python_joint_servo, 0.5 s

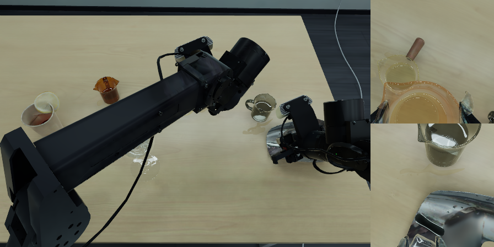R joints 7 85 44 -11 -11 -15, 361 -234 62, 55 25 -80, 41 -91 0, 21. L joints -48 132 125 -51 -37 -59, 457 -37 153, 70 9 -71, 31 -93 19, 58. Camera 75 11 600, 53 -1 -85, -1 -100 0
right.servo_j([0.114, 1.485, 0.764, -0.191, -0.188, -0.256])
right.gripper.move(0.021)
left.servo_j([-0.842, 2.302, 2.186, -0.888, -0.639, -1.038])
left.gripper.move(0.058)

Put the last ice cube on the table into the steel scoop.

right.servo_j([0.012, 1.605, 0.776, -0.165, -0.200, -0.305])
right.gripper.move(0.011)
left.servo_j([-0.863, 2.420, 2.022, -0.645, -0.676, -1.089])
left.gripper.move(0.048)
